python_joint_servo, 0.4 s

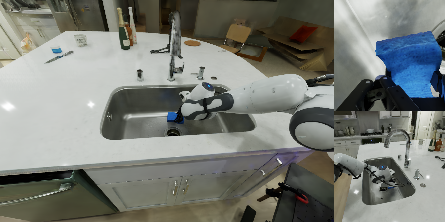R joints -6 68 -3 -69 26 160 -59, 827 -104 -185, 43 7 -90, -47 87 -15, 55. Camera 452 422 474, 48 -55 -68, -72 -69 4
arm.servo_j([-0.098, 1.184, -0.051, -1.199, 0.447, 2.787, -1.035])
arm.gripper.move(0.055)

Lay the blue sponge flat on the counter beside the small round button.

arm.servo_j([-0.101, 1.195, -0.049, -1.180, 0.447, 2.786, -1.038])
arm.gripper.move(0.014)
